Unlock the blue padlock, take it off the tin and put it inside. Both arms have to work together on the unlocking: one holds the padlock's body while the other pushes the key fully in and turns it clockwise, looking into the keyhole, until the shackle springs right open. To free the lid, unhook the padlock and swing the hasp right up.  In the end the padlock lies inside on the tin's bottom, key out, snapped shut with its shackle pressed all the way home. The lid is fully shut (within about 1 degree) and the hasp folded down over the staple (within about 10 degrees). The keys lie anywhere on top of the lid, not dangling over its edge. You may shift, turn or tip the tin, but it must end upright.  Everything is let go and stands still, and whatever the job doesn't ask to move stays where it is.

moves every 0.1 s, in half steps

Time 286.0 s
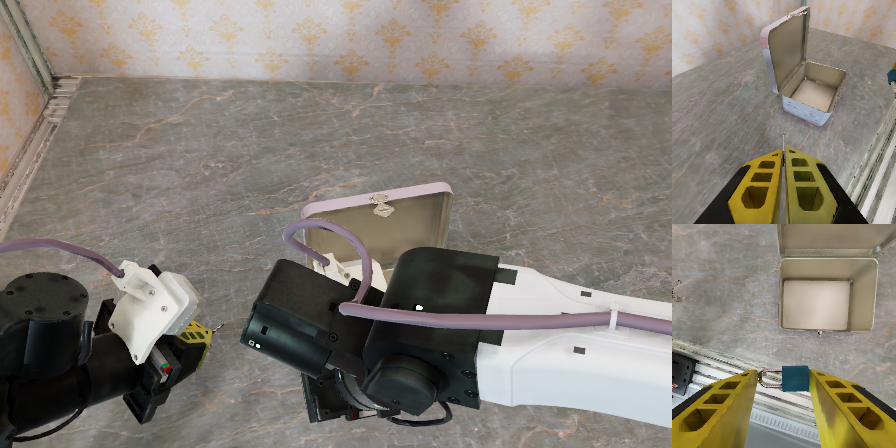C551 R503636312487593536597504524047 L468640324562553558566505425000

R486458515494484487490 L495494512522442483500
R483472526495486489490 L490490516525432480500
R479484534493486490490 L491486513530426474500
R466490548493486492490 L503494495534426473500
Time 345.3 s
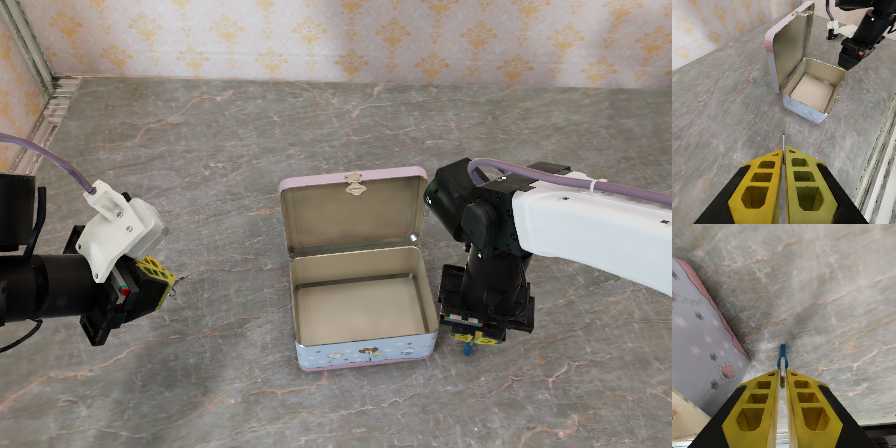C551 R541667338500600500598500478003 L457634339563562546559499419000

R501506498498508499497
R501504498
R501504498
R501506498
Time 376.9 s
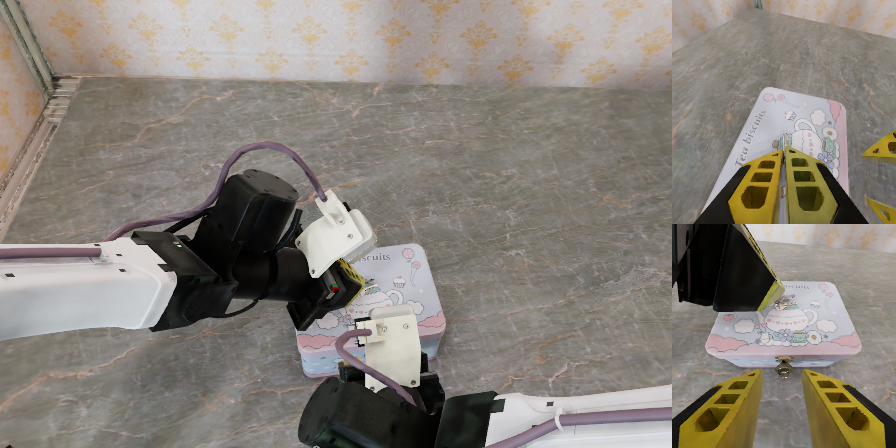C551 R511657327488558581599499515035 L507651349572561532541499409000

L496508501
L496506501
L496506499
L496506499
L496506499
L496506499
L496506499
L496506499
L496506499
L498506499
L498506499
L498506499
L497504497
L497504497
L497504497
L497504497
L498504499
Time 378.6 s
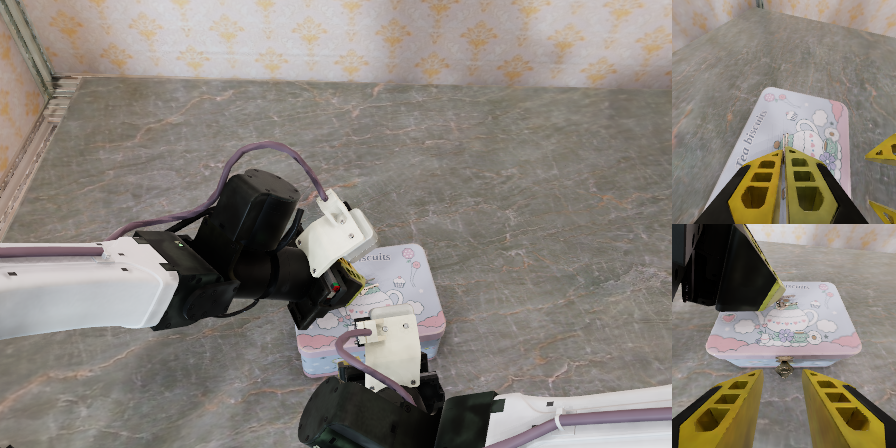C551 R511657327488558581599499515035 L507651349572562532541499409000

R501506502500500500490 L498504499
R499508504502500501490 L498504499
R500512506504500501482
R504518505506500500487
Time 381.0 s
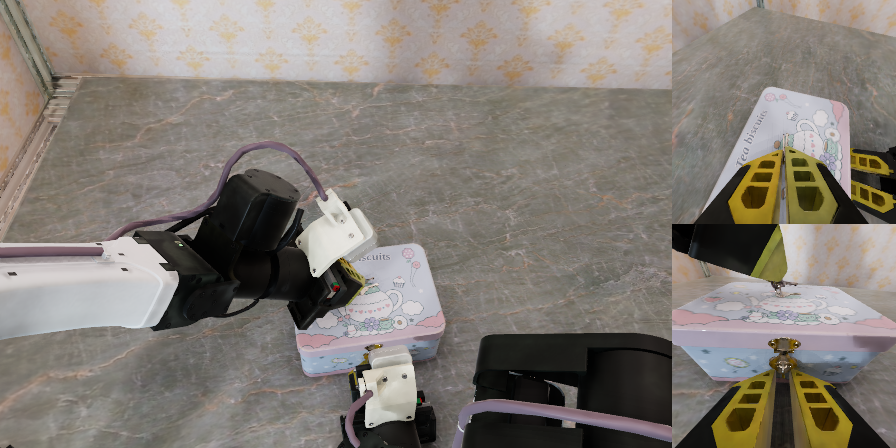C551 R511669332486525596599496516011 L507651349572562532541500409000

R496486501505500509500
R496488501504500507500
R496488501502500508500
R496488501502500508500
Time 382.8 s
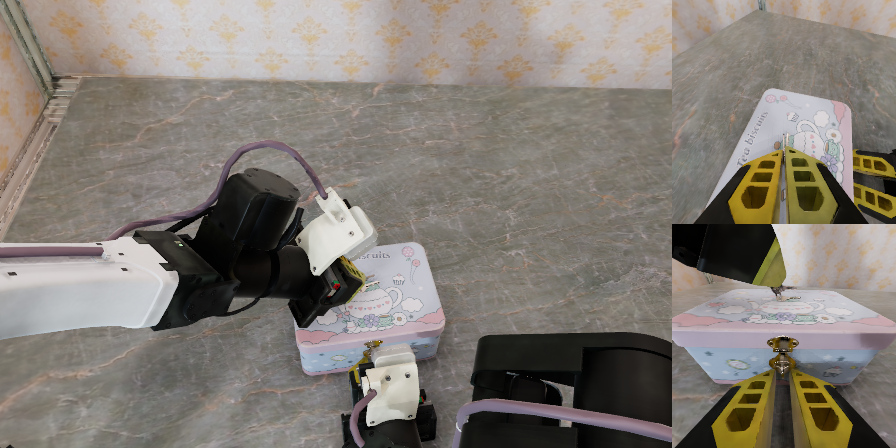C551 R510668332485523596599499516012 L507651350572561534542501409000

R500504487 L500506492
R504504484 L498506492
R504502480 L498504494
R505504482 L500504494
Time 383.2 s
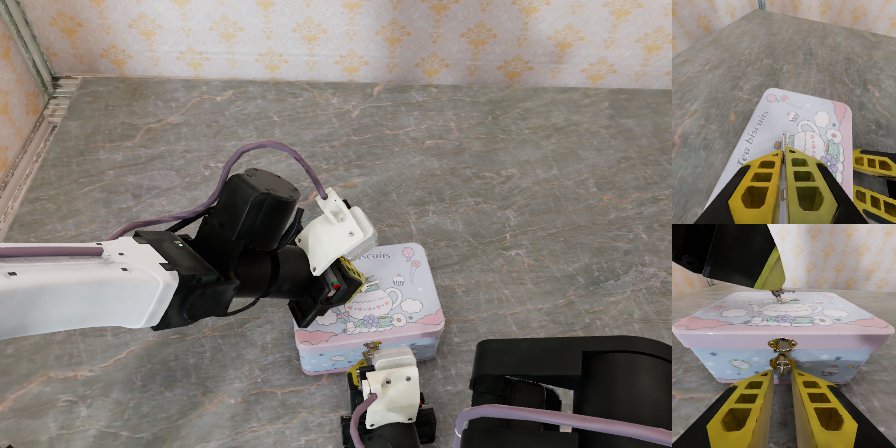C551 R510667331485522596599500515015 L507651350572561533542500409000

R507498481497504497500 L500504492
R507494483 L500504494
R509498487496502495500 L500504494
R512514490497502489500 L504492499
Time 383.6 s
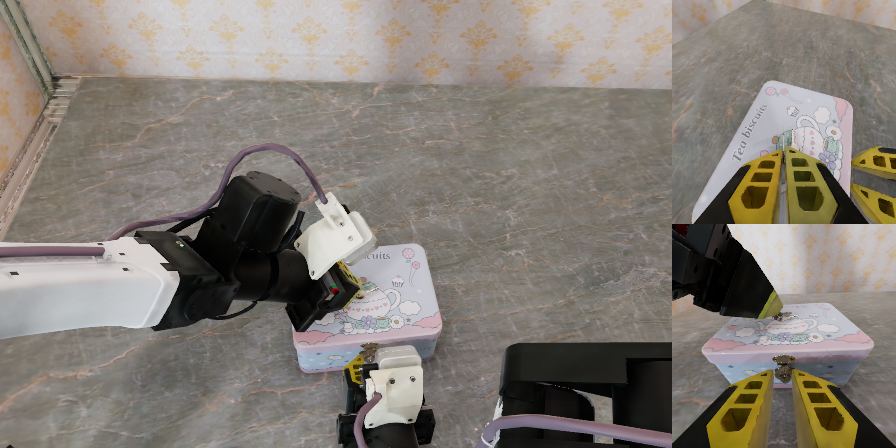C551 R509661330485519597599507514015 L506653349570564532542499409000

R514534492494500481500 L506492498
R514538490492500480500 L504492501
R512538490492498480500 L504492499
R512538490492498480500 L504492499
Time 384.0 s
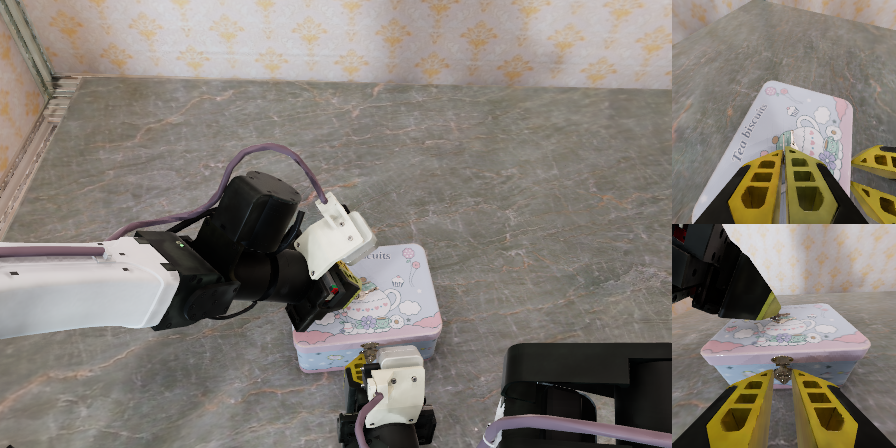C551 R510661330486519597599507513015 L506653349570564532542499409000

R512536490492498480500 L506492498
R510534493492498480500 L506492498
R511530495494498481500 L506492498
R510524497495498485500 L506492498
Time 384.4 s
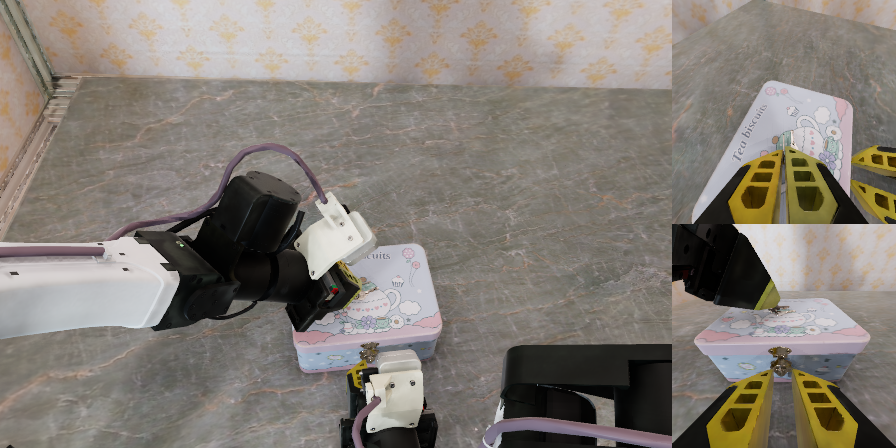C551 R510664329487521597599503513015 L506653349570564532542499409000

R506518498497498489500 L504492499
R503514497498498492500 L504492499
R501510498 L504492499
R501506498 L506492498
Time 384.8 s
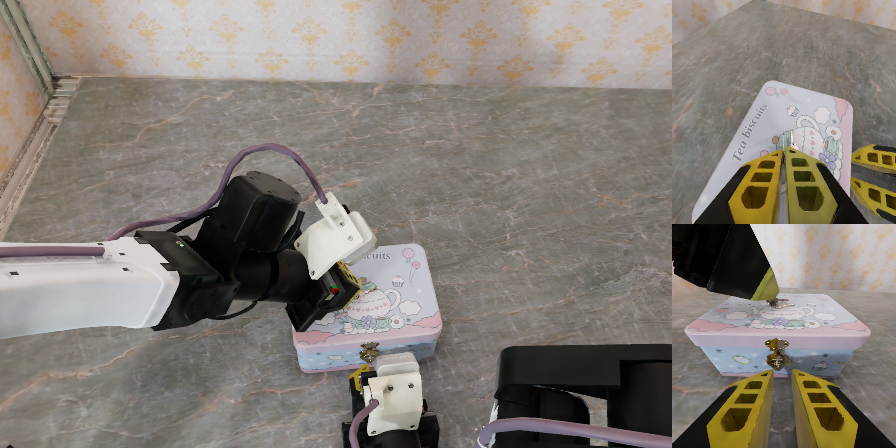C551 R511666329487523597599499513015 L506653349570564532542499409000

R499502498 L504494499
L504492501
L504494499
L504494499
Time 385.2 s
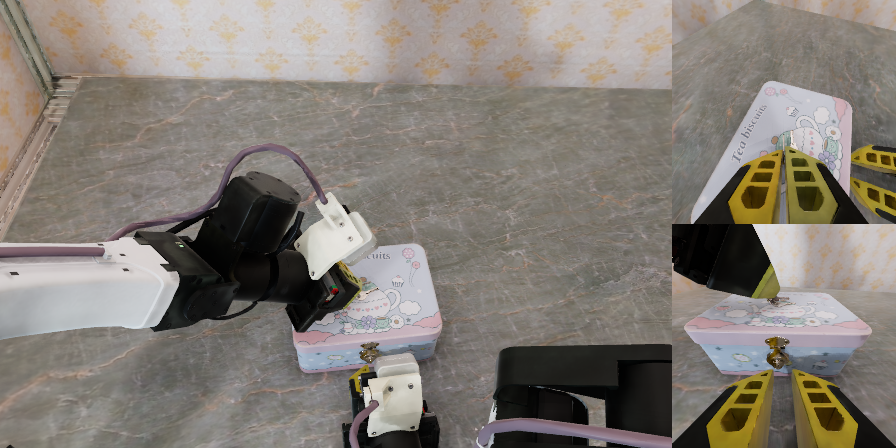C551 R511666329487523596599499514015 L506653349570564532542499409000

L504494501
L502494501
L502494501
L502494501
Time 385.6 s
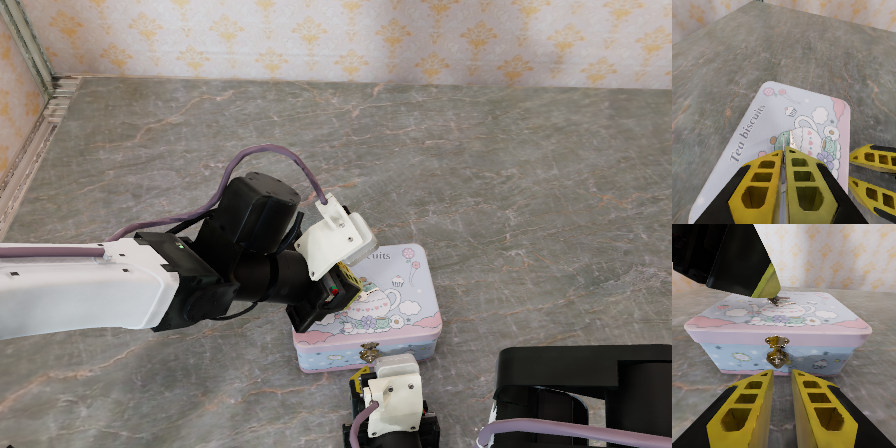C551 R511666329487523596599499514015 L506653349571563531542499409000

L502494501
L501494504
L501494504
L501498502
L502504501
L502508501
L501512502
L501516504
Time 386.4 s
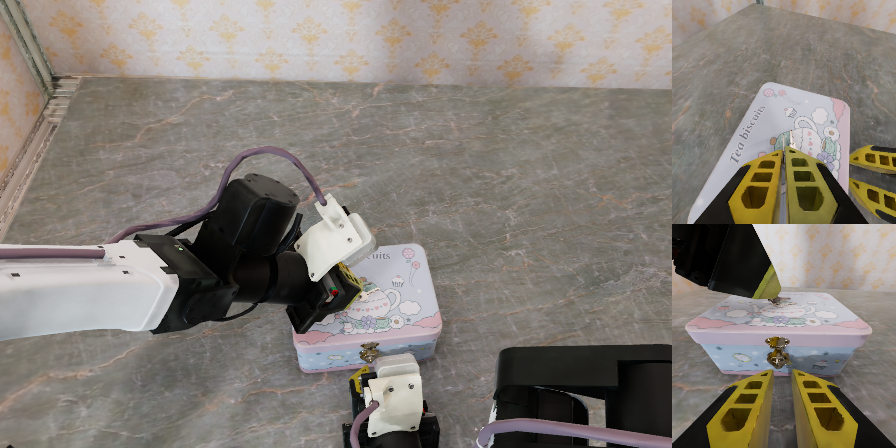C551 R511666329487523596599499514015 L506653349571562532541499409000

L501520502
L501524502
L499528502
L498532501
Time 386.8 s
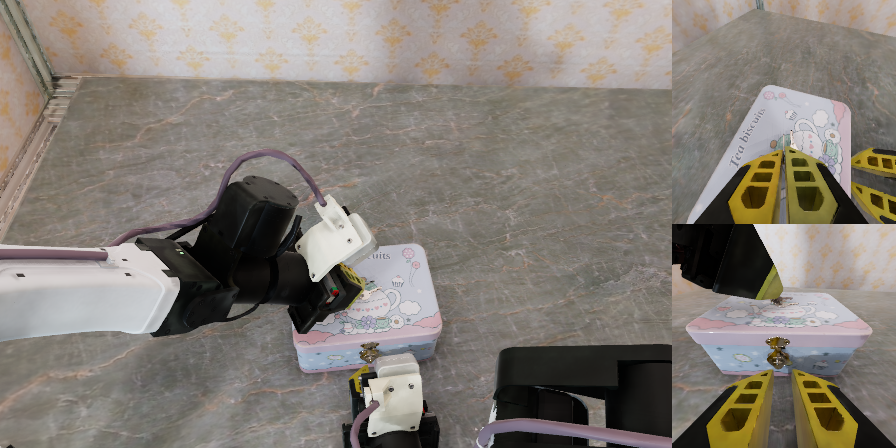C551 R511666329487523596599500514015 L507653349573560533541500409000

L496538499495500506500
L500500500500500500500
L500500500
hold
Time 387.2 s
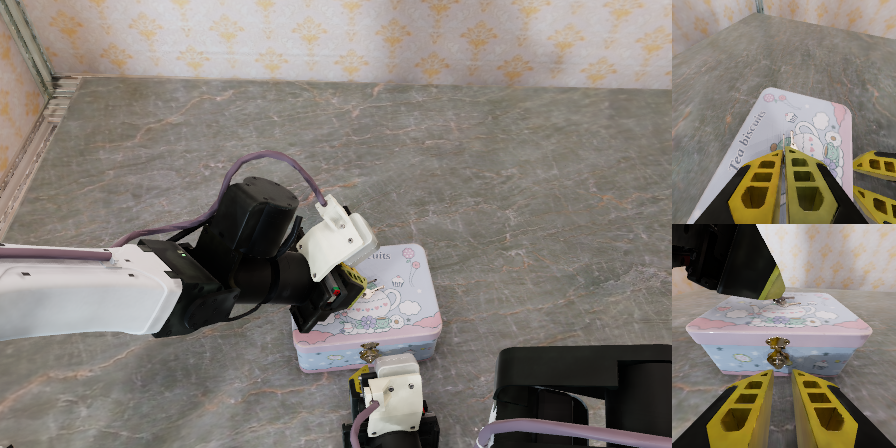C551 R511666328486523596599500514015 L508653350574559533541500409000

hold
R498500501500502500500 L498504499
R496500501 L497508497
R494498502500504500500 L495510497
R492498502499506498500 L494512495
R491498505500508500495 L494514495
R491496505501508502495 L492518494
R495496506501508502500 L492518494
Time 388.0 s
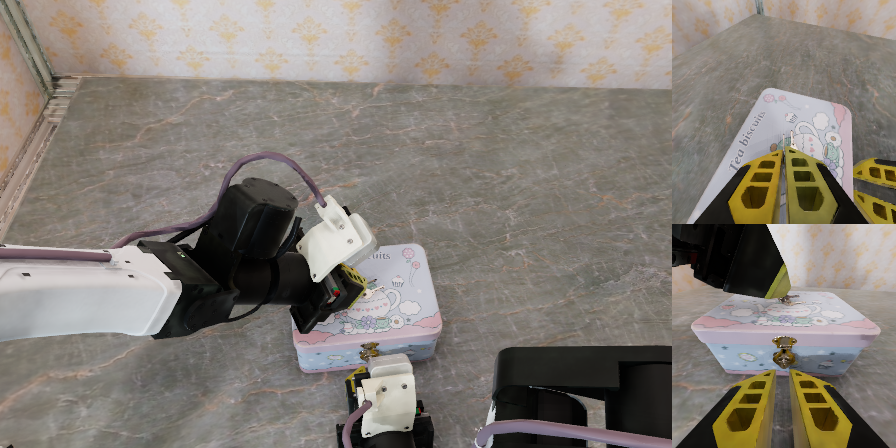C551 R510666328487524596599499514011 L508653350574558533541501409000

R499496504502508499500 L492516494
R499494504502508501500 L492518494
R501494504502508501500 L492518494
R499494504502508501500 L492518494
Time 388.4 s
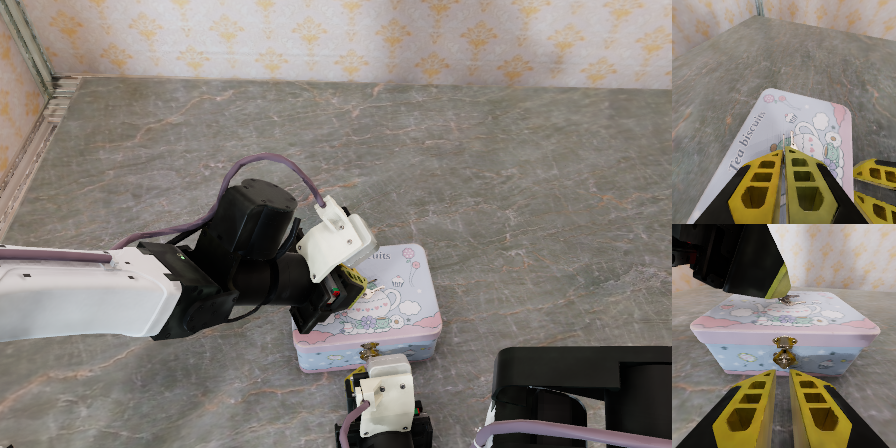C551 R509666329488524596599499513011 L508653350574558533541501409000

R501496504502506501500 L492518494
L492518494
L492516494
L492516494
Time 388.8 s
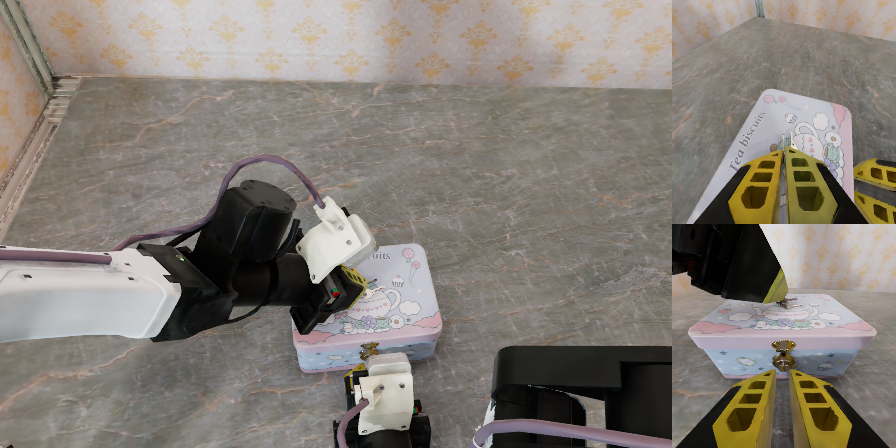C551 R510665329490522597599499510011 L508653350575557534541501409000

L492516494
L492516494
L492516494
R499502502 L493516496
R498502507 L493516496
R497502511 L493516496
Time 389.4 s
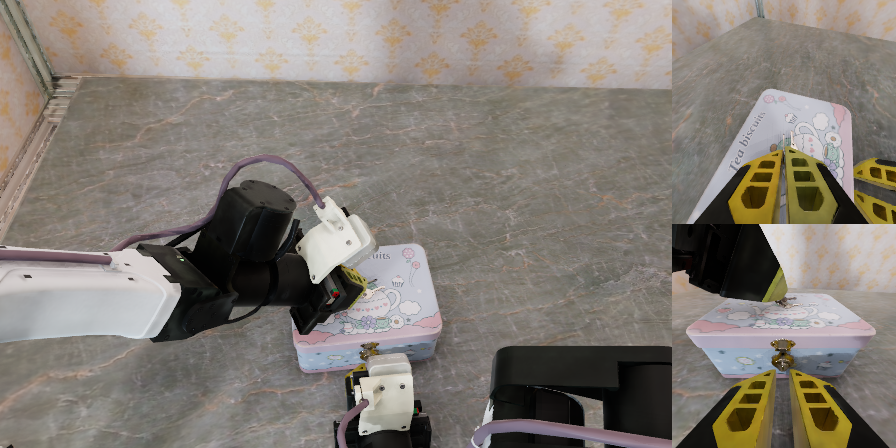C551 R510666329490523597599499510011 L508653349575557534541501409000

R496500514 L493514496
R494498514 L494514495
R493496519 L494514495
R491496519 L493514496
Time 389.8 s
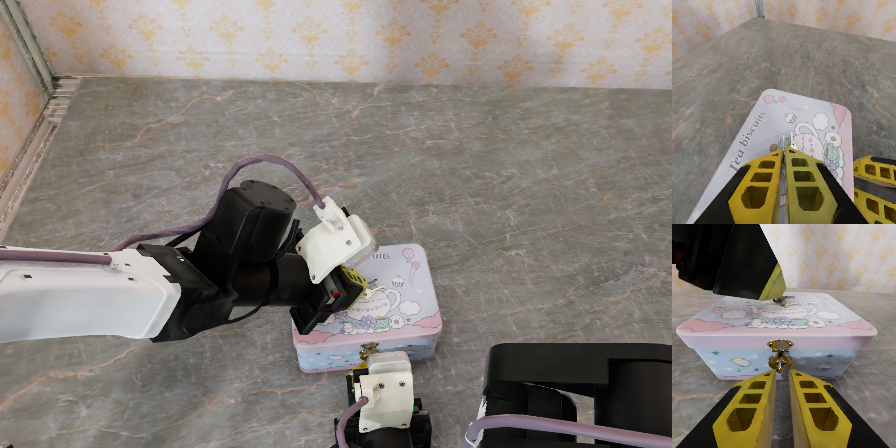C551 R510666330492522597600498509011 L508653349575557534541501409000

R489496520 L494514495
R487496521499496504500 L494514495
R487496521499494504500 L494514495
R486494517499494504500 L493514498
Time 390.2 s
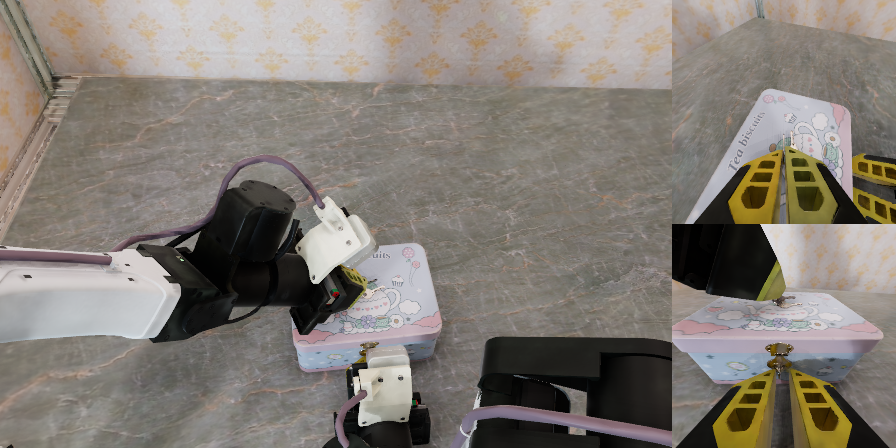C551 R510667332492523597600497509011 L508653349575557534541501409000

R488494514499496504500 L493514496
R489494512499496504500 L494512495
R489494512499496504500 L494512495
R489494512499496504500 L494514495
R489494512499496504500 L494514495
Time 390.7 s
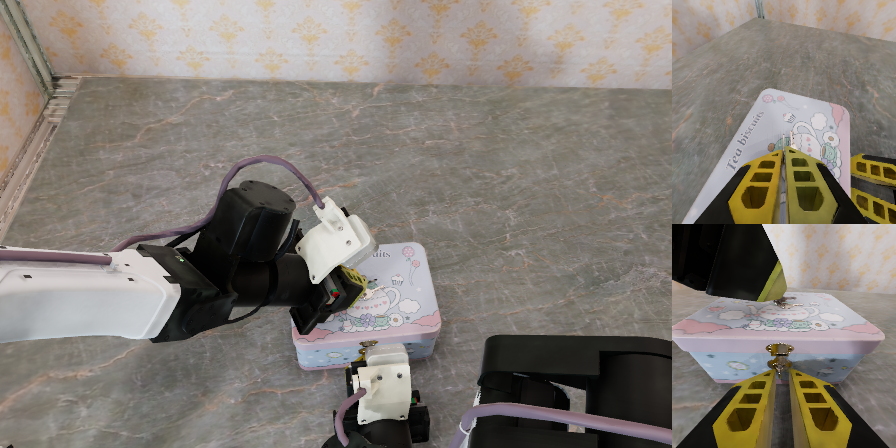C551 R510667332491523597599497510011 L508653350575557534541501409000

R491494511499496504500 L494512495
R492494507 L494512495
R495494504 L494514495
R494494502 L494514495
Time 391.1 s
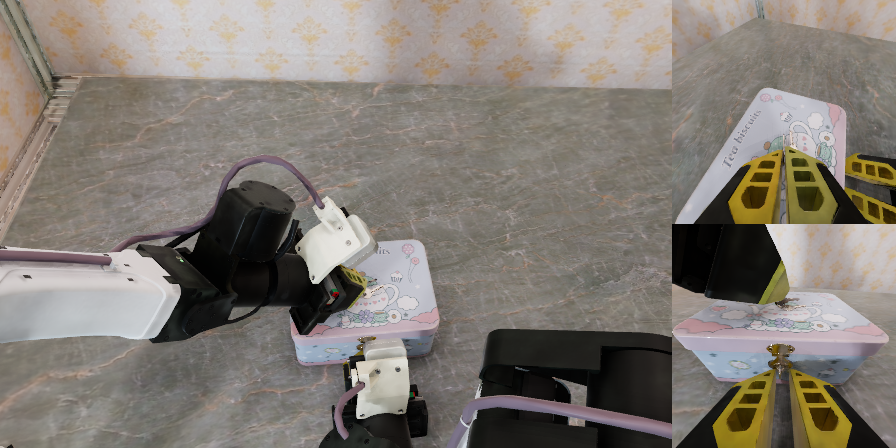C551 R509667333490524597599497511011 L508653350575557534541501409000

R496494499 L494512495
R496496499 L494514495
R498496501 L494514495
L494514495
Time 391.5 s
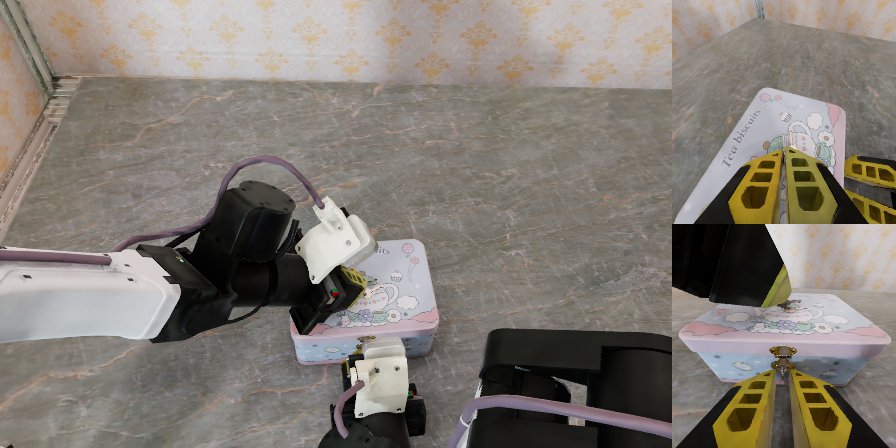C551 R509666334489523597599499511011 L508653350575557534541501409000

L494514495
L494514495
L494514495
R504500493 L494512495
R504500486 L494512495
R504500480500502500507 L494512495
R507500475500502500507 L494512495
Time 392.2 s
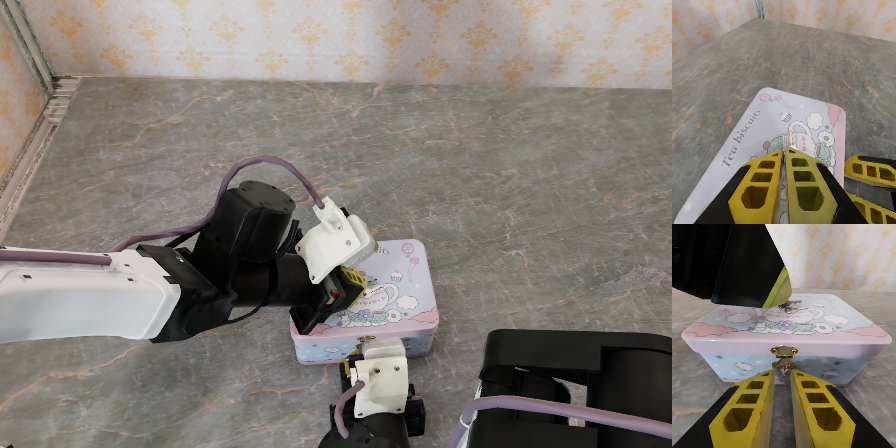C551 R508666333488523597599500512015 L508653350575557534541501409000

R509500476 L494512495
R513500475501504496512 L494512495
R518498476501506496512 L494512495
R519498473501504496506 L494512495
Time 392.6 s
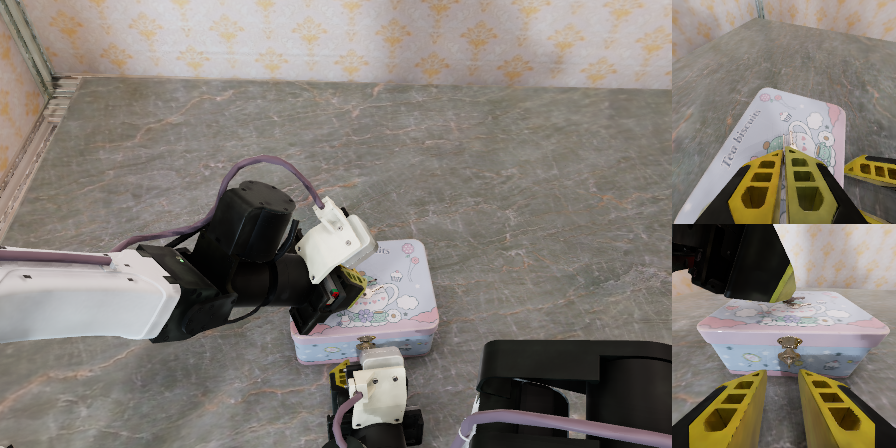C551 R507666330487523597599501513028 L508653350575557534541501409000

R519496473501504496500 L494512495
R521498479501506496500 L494512495
R524500484500506494500 L494512495
R524500489500506494500 L494512495
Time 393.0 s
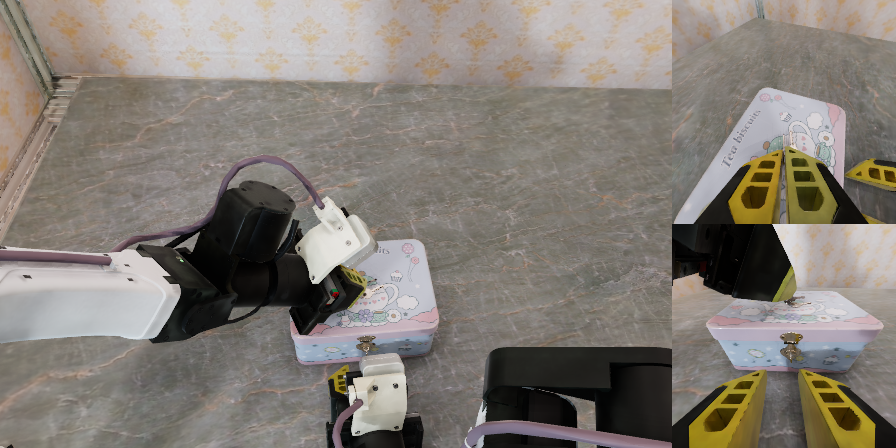C551 R507666329487523596599502513028 L508653350575557534541501409000

R522500489500504494500 L494512495
R520500490500504494500 L494512495
R520500490500504494500 L495512497
R518500490500504494500 L494512495
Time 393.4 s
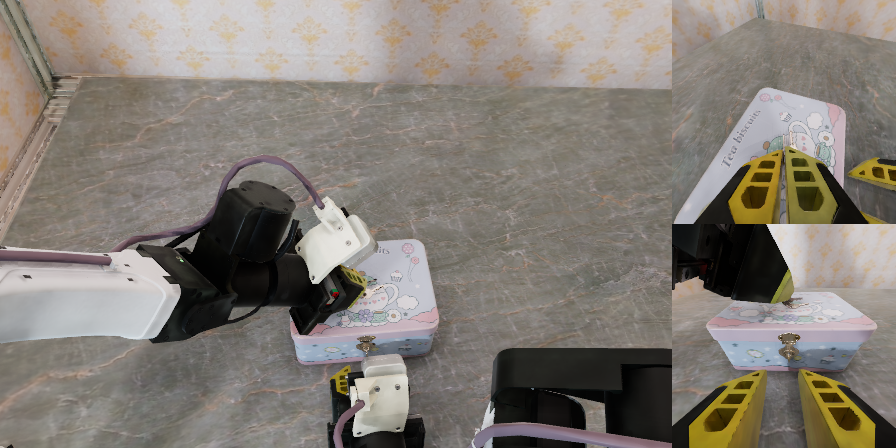C551 R508665328488523597599502512028 L508653350575557534541501409000

R517504493500502494500 L494512495
R513506496500502494500 L494512495
R508506500 L494512495
L494512495
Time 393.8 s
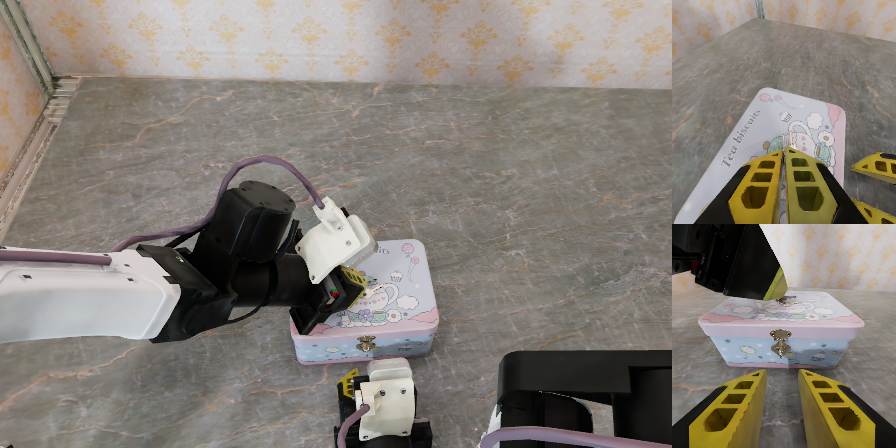C551 R510666327490523597599499510028 L508653350575557534541501409000

L495512497
L494512495
R499496490 L495510497
R501492481 L497506497
R501484475494500500510 L498502499
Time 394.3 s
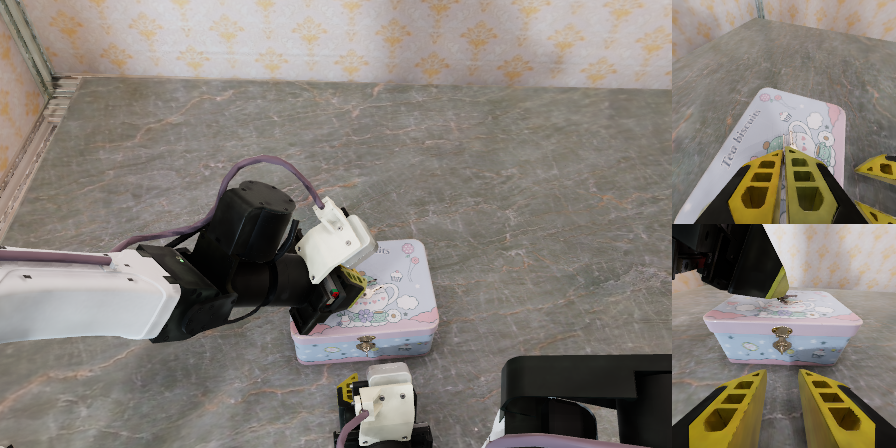C551 R510665325489524597599498511031 L508653350575557534541501409000

R504478478490502501510 L498498499
R505474482485502498516 L498498499497500503514
R502476485480502498511 L498498499497500503507
R501488489484502494506 L501494502499500502507
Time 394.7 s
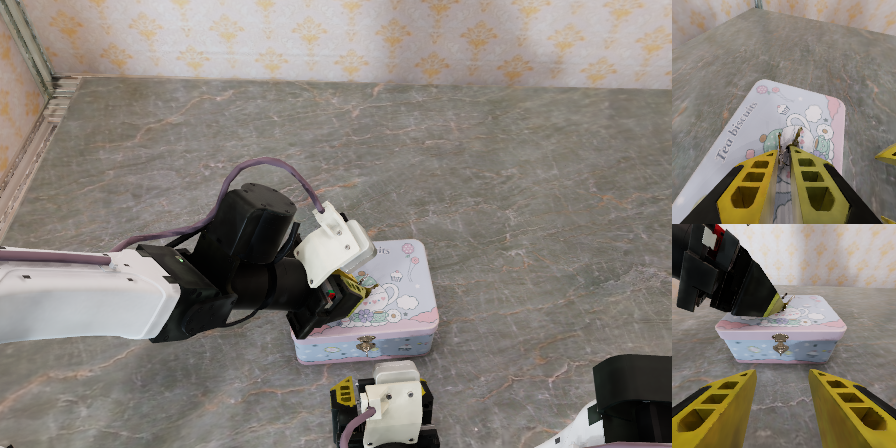C551 R510660323490528595600501510049 L507655348573560532540499409008

R500502492488500493500 L507482508
R498512494489498493500 L505482509
R493510496493496496500 L505482509
R487504498494496500500 L505482509
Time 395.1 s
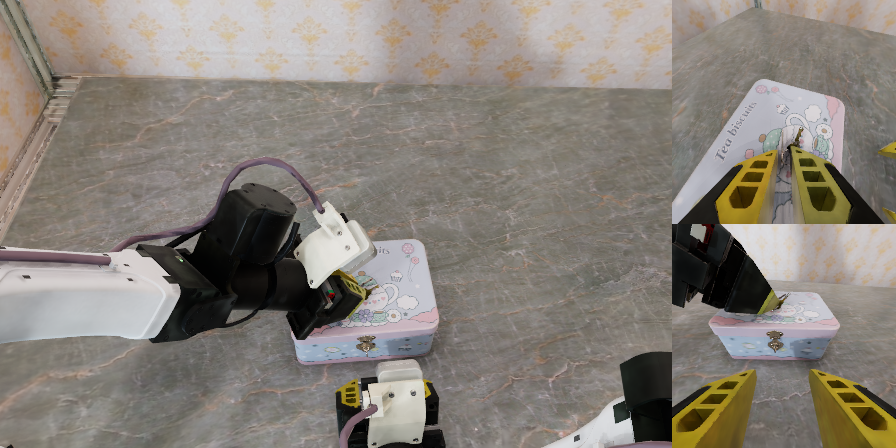C551 R512661322492531595600498509049 L507655348573560532540499408010

R485500498495496504500 L505482509
R485498498 L505484509505498496506
R487498500 L505484509505498496506
R492498500 L507484508505500496500
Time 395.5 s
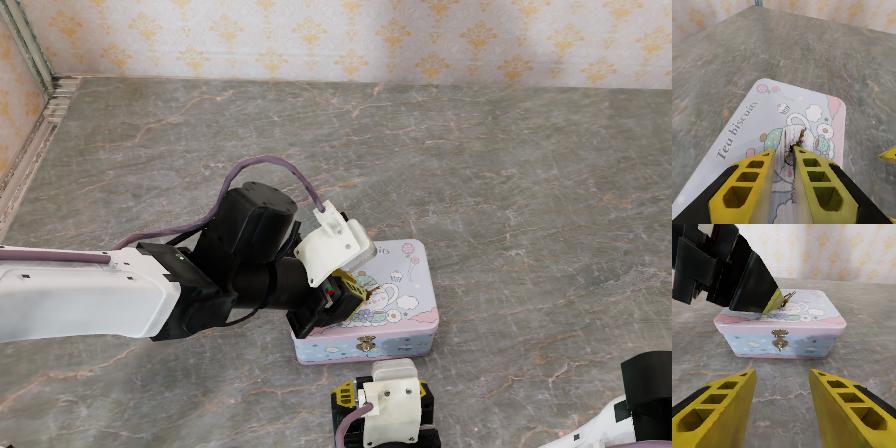C551 R511661322491533594599499510049 L507655348573561532541499409016

R496498499 L506484506505500496500
L506486506505500496500
L506486506505500496500
L506486506505500496507
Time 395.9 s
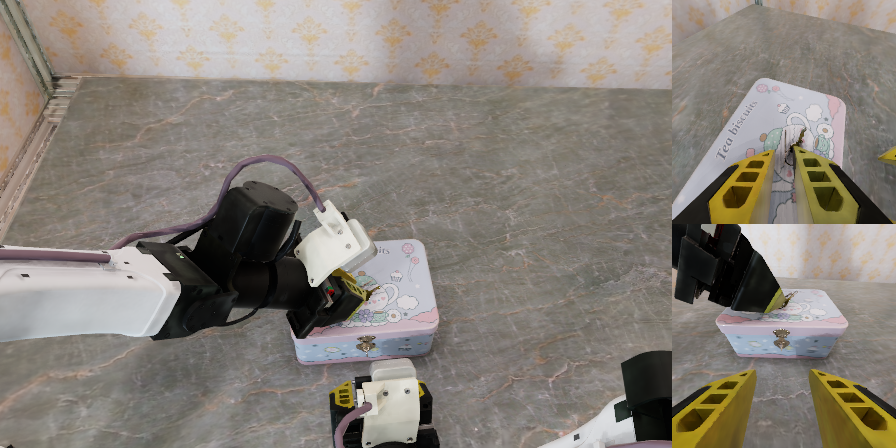C551 R510661322490533594599499511049 L506655348572561532541499409017

L506486505505500496507
L503480503503500495507
L501472502
L496458499
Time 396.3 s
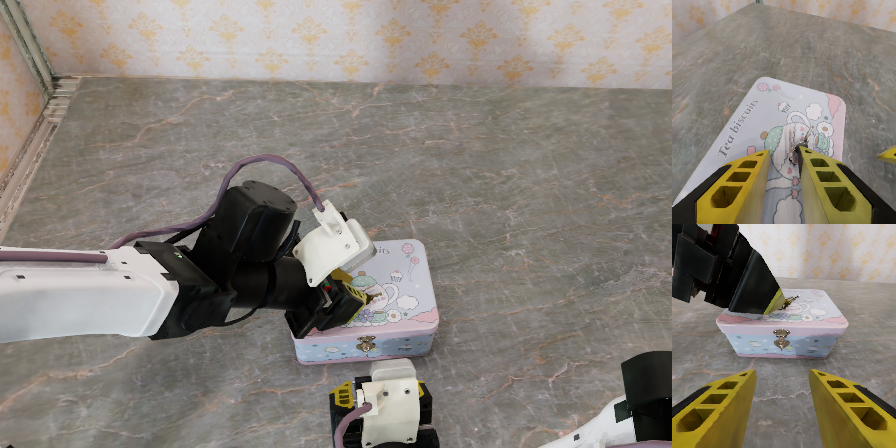C551 R510661322490533594599499511049 L506654348571562532541499409026

L493444498505502494500
L479426492506502492511
L467418489508502491511
L468428491506502492505
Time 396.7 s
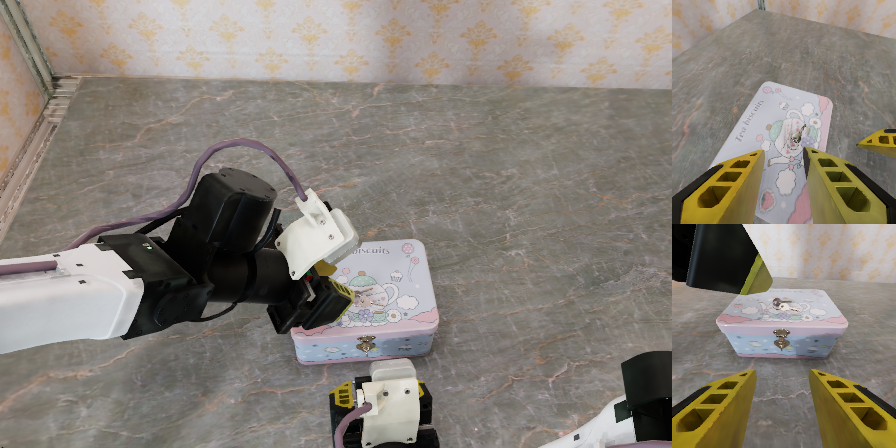C551 R510661322490533594599499511049 L501646346571561534542501409036

L469444487502504493514
L474462483499506496514
L478466482498506494507
L483464484500506494500
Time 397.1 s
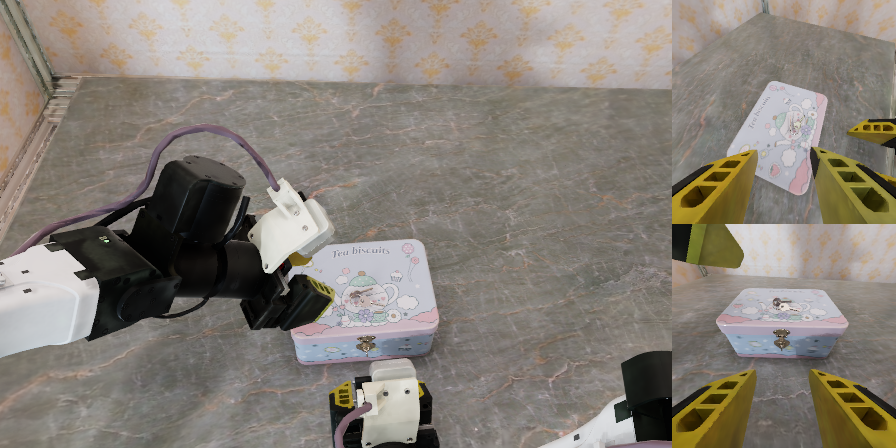C551 R510661322490533594599499511049 L495641344570562534543501410050

L488466487502508491500
L493472490502508493500
L495472491502506491500
L497472490502506491500
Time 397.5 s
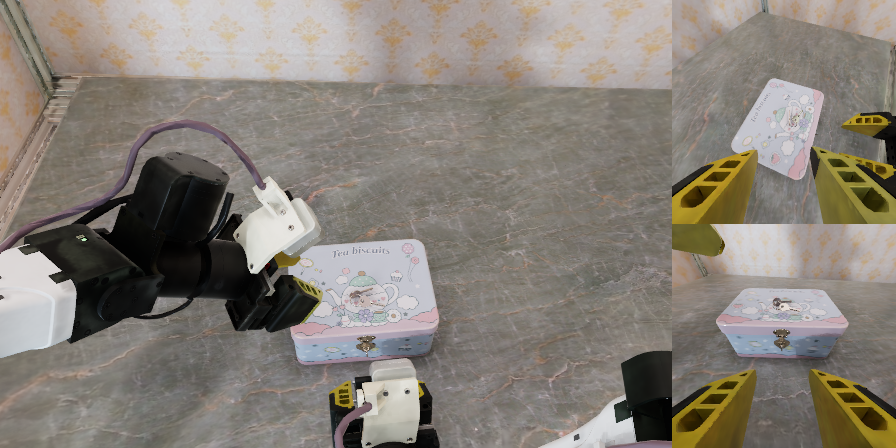C551 R510661322490533594599499511049 L492639342570563534543500410050

L496470493503506491500
L496470495503506491500
L503474495503506491500
L508478498503506491500
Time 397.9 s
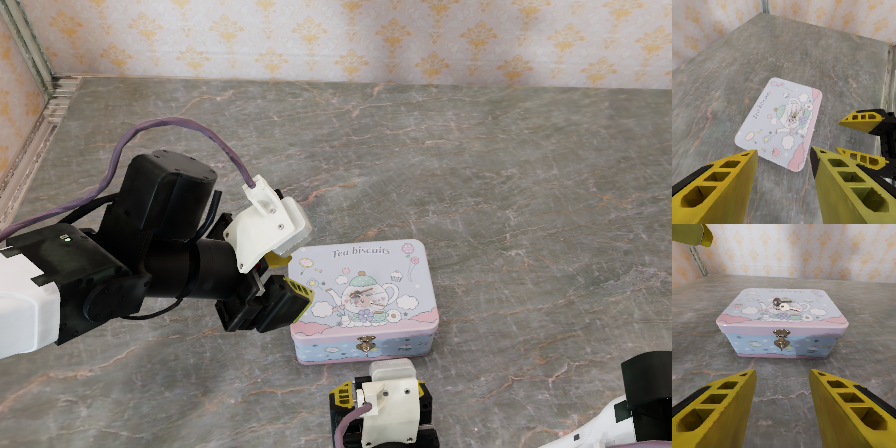C551 R510661322490533594599499511049 L490638342570563534543500410050

L510478499503506491500
L511478501503506491500
L511478501503506491500
L511476503505506488500
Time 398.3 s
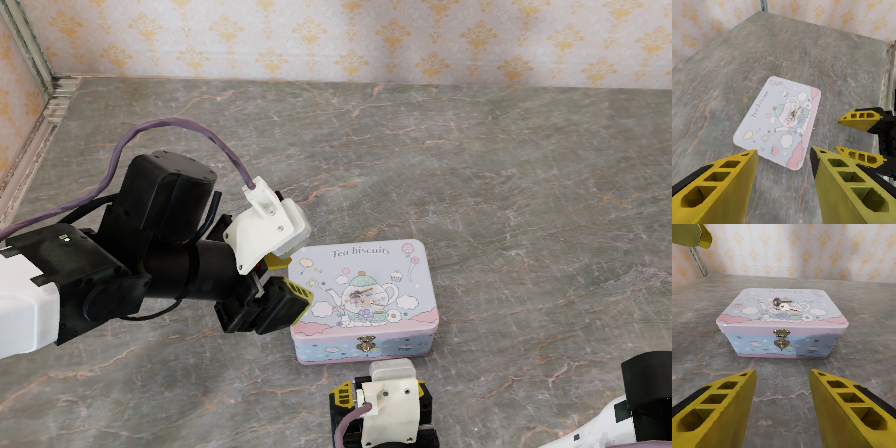C551 R510661322490533594599499511049 L490638341570563532542500409050

L511476503505506490500
L510478505505504490500
L510480505506502492500
L507484508506500494500
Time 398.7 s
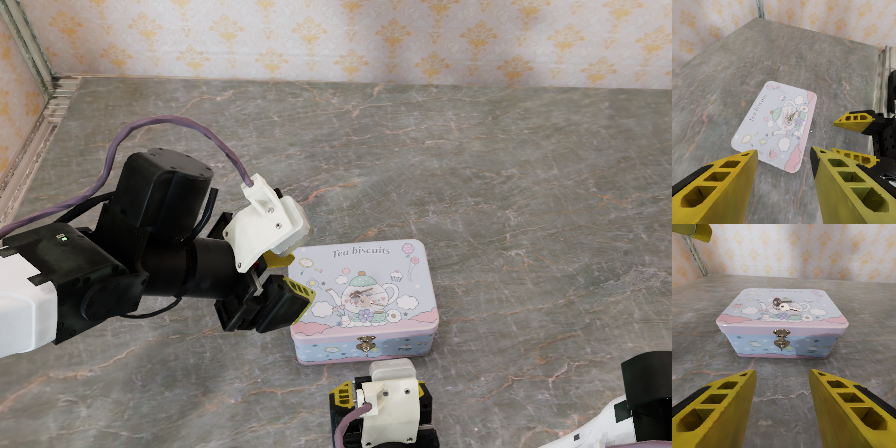C551 R510661322490533594599499511049 L491636341573561531540499408050

L504488507
L502494506
hold
hold
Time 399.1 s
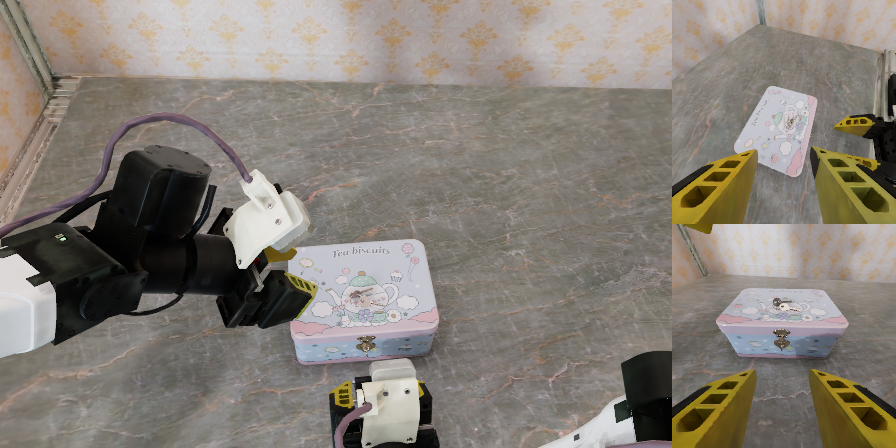C551 R510661322490533594599499511049 L492635342574559533540500408050

hold
hold
hold
hold
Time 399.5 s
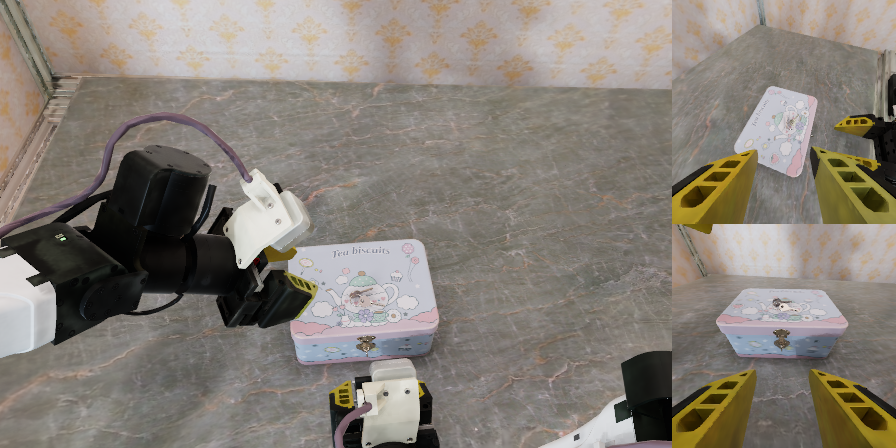C551 R510661322490533594599499511049 L492635342574559533540500408050

hold
hold
hold
hold
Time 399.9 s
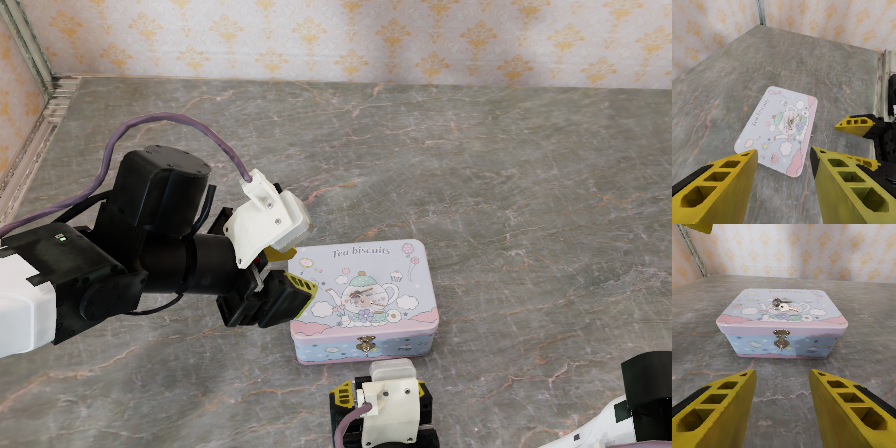C551 R510661322490533594599499511049 L492635342574559533540500408050

hold
hold
hold
hold
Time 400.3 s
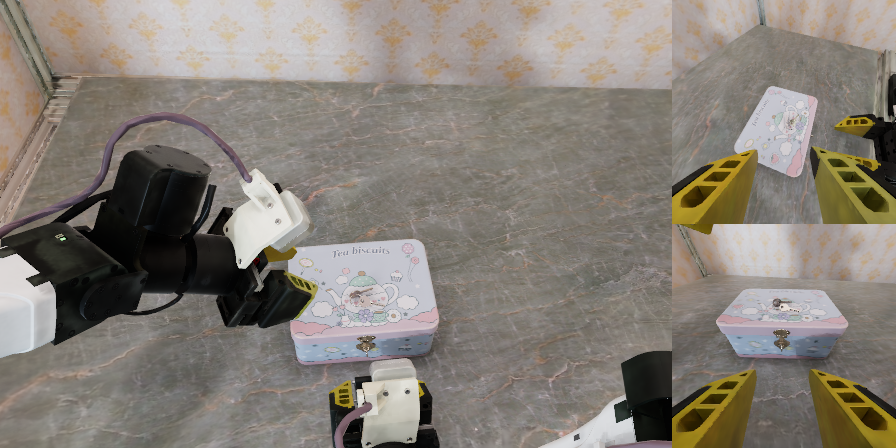C551 R510661322490533594599499511049 L492635342574559533540500408050

done
